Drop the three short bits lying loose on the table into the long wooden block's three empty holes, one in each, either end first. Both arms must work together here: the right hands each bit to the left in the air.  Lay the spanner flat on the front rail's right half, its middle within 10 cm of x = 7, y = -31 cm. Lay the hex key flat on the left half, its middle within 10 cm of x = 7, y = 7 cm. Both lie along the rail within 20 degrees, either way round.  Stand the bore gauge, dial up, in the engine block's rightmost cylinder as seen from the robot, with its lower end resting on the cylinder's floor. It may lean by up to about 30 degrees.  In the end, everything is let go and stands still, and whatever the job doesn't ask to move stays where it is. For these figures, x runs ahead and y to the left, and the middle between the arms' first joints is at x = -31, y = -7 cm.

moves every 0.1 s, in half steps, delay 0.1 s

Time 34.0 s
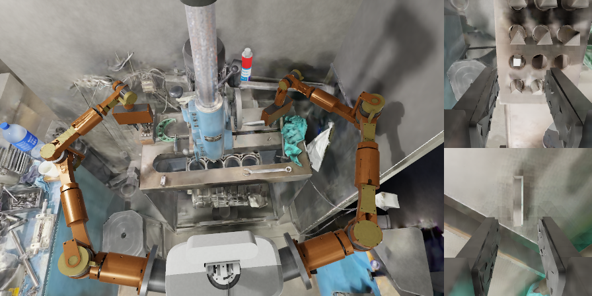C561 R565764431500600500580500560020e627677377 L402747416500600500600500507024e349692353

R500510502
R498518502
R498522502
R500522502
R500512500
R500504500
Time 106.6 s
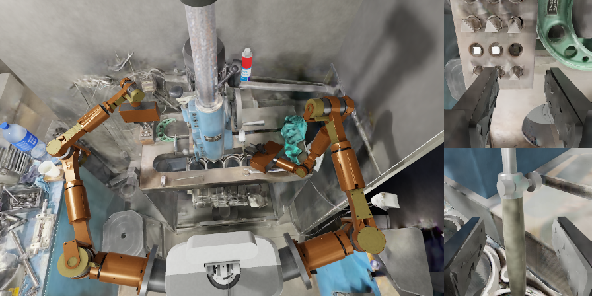C561 R532760396428534561567509574035e597654374 L411743415500600500600500507024e355690356

R528468476
R539456469
R547444462
R528464478
R506490496
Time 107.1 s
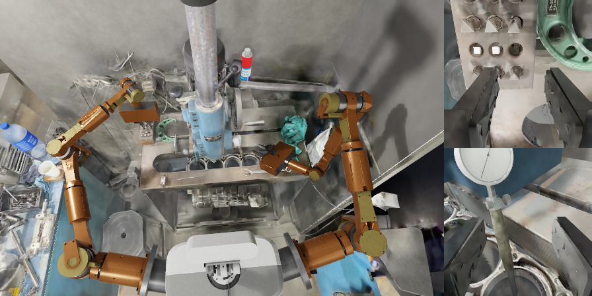C561 R541748389429533561567509573035e603646370 L411743415500600500600500507024e355690356

hold
hold
hold
hold
hold
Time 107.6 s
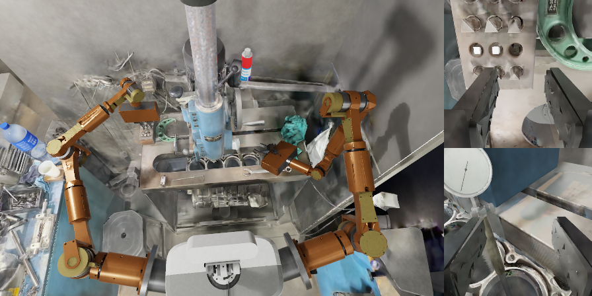C561 R541748389429534561567509573035e605644369 L411743415500600500600500507024e355690356

hold
hold
hold
hold
hold
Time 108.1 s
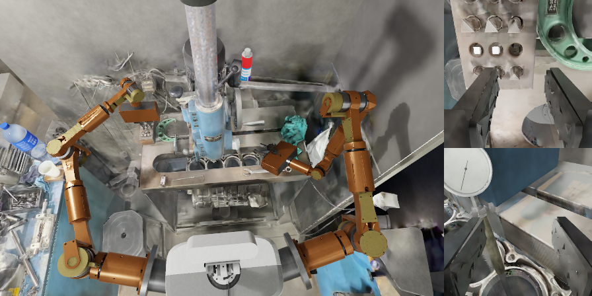C561 R541748389429534561567509573035e605644369 L411743415500600500600500507024e355690356

hold
hold
hold
hold
